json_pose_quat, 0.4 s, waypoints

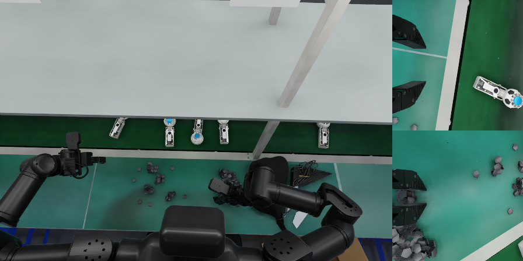R 267 -106 25, 11 34 -93, 94 -33 -1, 24. L 377 474 103, 25 5 -97, 17 -98 0, 66. Camera 38 -19 1224, 42 2 -91, 5 -100 0
{"right": {"position": [0.267, -0.106, 0.025], "rotation": [0.108, -0.803, -0.567, -0.148], "gripper": 0.024}, "left": {"position": [0.377, 0.474, 0.103], "rotation": [0.013, -0.988, -0.086, -0.129], "gripper": 0.066}}

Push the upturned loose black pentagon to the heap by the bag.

{"right": {"position": [0.264, -0.030, 0.058], "rotation": [0.152, -0.748, -0.623, -0.171], "gripper": 0.038}, "left": {"rotation": [0.013, -0.988, -0.086, -0.130]}}
